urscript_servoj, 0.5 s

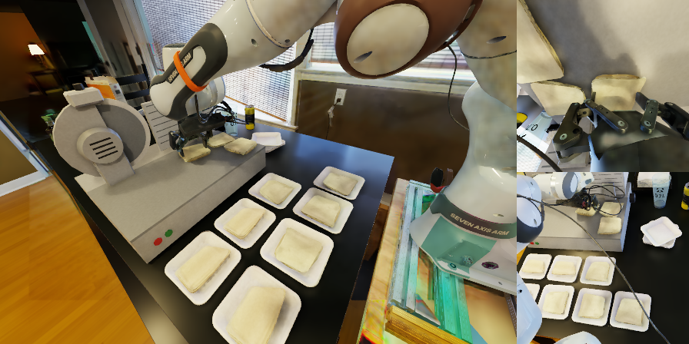R joints 40 52 -37 -80 31 135 11, 768 153 126, 23 -4 -97, 22 98 1, 88. Camera 198 494 473, 50 -63 -59, -80 -60 -4
servoj([0.6904, 0.9022, -0.6393, -1.4031, 0.5425, 2.3481, 0.1836])
rq_move(0)

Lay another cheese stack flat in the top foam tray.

servoj([0.6835, 0.9247, -0.6351, -1.3891, 0.5409, 2.3599, 0.1874])
